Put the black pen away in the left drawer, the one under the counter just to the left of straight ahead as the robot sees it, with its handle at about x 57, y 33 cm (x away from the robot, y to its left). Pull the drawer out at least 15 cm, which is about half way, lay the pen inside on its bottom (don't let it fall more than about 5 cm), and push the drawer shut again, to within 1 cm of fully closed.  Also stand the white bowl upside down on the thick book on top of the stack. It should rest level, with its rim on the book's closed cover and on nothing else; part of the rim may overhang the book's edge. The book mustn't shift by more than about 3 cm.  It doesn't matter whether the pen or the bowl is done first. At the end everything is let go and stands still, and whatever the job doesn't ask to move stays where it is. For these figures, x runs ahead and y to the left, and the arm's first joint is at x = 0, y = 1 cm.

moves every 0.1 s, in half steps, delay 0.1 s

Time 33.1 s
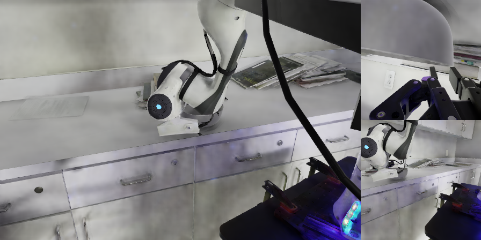C527 R502606498517537591402518511024e554491396

R489518510
R489518510
R492516511
R493512508
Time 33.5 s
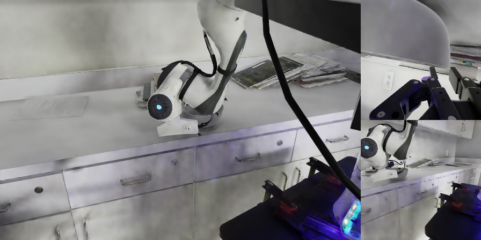C527 R501607499516537591402517510024e554492396

R495506504
R496500502
hold
hold
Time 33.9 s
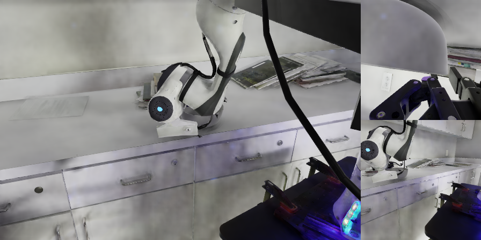C527 R500608500515537592402516509024e553493397

hold
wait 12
R501498497500500500476
R501500497500500500476
R503500496500500500479
